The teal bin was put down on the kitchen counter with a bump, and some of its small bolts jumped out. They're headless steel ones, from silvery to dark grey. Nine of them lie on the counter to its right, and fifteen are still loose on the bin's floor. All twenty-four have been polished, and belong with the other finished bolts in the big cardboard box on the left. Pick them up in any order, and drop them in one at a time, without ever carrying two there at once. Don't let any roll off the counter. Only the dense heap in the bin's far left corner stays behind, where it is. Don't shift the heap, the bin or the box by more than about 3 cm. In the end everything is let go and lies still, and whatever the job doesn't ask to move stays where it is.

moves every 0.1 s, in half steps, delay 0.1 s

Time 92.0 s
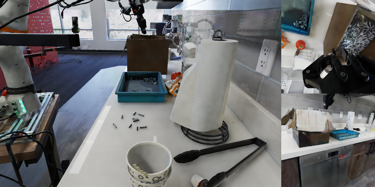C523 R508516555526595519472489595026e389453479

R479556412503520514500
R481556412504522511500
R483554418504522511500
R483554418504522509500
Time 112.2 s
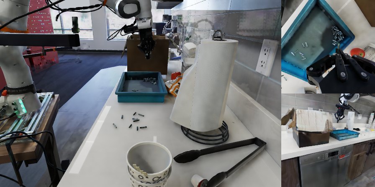C523 R513546509512599509575485564005e392453472

R479398626513514492496
R485398627514514489496
R491396628514514487496
R498396631514514487496
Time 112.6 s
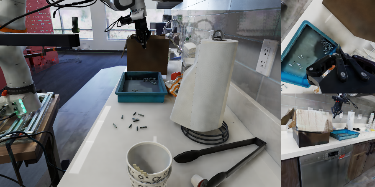C523 R507533530517597515578477558005e386450474

R500396630514514487496
R504398628514514487496
R507414615510512488496
R511430600508512488496
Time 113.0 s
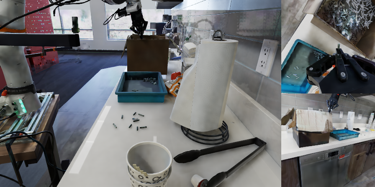C523 R503521550523595522581469550005e383449478

R517444588506510491496
R521458588504510491496
R524470587504508491496
R528478582502506491496
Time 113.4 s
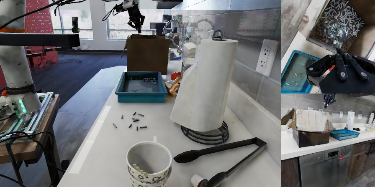C523 R500514564527593524582464545005e383450481

R528482572503506493496
R531484559503506493496
R531482547501504494496
R532482539501504494496
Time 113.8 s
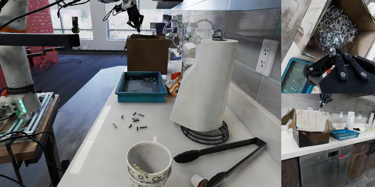C523 R499514575529592526582462543005e384452484

R531482533501504494496
R530482529501504494496
R529484527
R529484525
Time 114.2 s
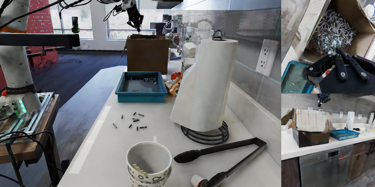C523 R499513579530591527582461542005e385453486

R529484525
R528484521
R529486515
R528486509
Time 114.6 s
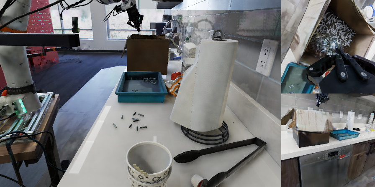C523 R499513582531591527582460541005e386454487

R527486505
R527484503
R527484503
R525484503
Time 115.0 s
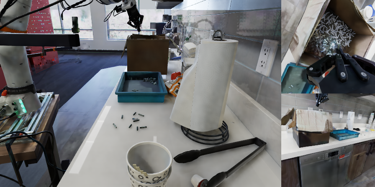C523 R500513583532591527582460541005e387455488

R519484503
R512484500
R506486497
R501490496
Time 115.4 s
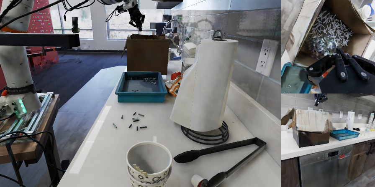C523 R502513584533591526581459541005e388456489

R499494496
R497500496
R498502498
R498502498
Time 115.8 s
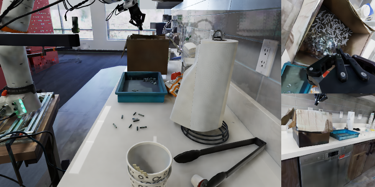C523 R503511583533591526582459541005e388456489

R498502498
R498502498
R496502499
R496502499
R496502499
R496502499
R496502499
R497502493500502502516
R497502484501506504516
R498502456501510506514
R497502427502512510505
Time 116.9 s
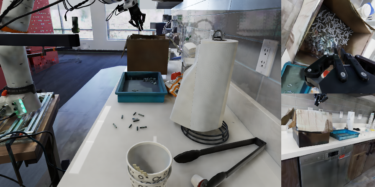C523 R503512582532591525582460540018e388456489

R492500434501510508500
R486502423502510510500
R480504416502510510500
R477510409502510510500
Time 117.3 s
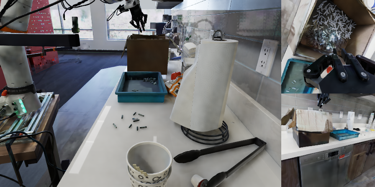C523 R505514573531592523585462536021e388454486

R477518399502512510500
R478524396502512510500
R479528400502510510500
R482532404504512509500
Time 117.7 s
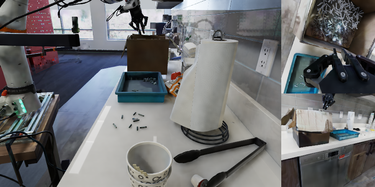C523 R504517559528594520590467530021e385451481

R482532406504512509500
R485532407503512507500
R487532409503512507500
R489532410505514507500
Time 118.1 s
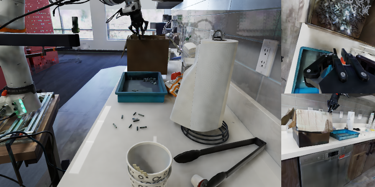C523 R503524545523596516593473524021e383449477

R490530412505514507500
R492530412505514505500
R494530412505514505500
R494530414505514505500
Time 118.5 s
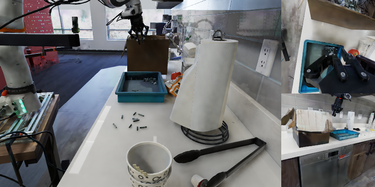C523 R502530531519597514596479516021e381448474

R494530414505516505500
R494530414503516506500
R494528416503516504500
R494528416503516504500
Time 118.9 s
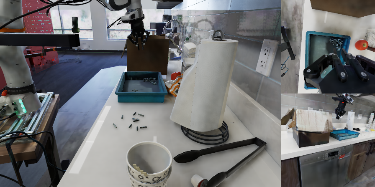C523 R502537518515598511598484509021e381447471

R494528416503518504500
R497528417503518504500
R499528417503518504500
R499528417503518504500
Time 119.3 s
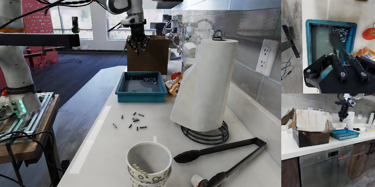C523 R501543504511599508599489501021e382447469

R499530419503520504500
R501532418503520504500
R503534418503520504500
R505534420503518504500
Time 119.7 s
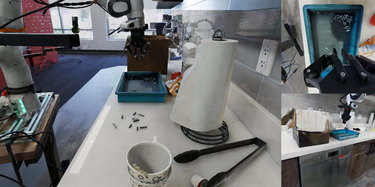C523 R500548491507600505600493493021e382447467

R507538419500518502500
R512542421500518502500
R512542421500516502500
R516546422500516500500
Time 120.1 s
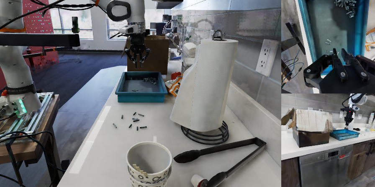C523 R499554477503600503599497485021e384448465

R516550422500514500500
R516552422500514500500
R517558426500512500500
R518558432500510498500
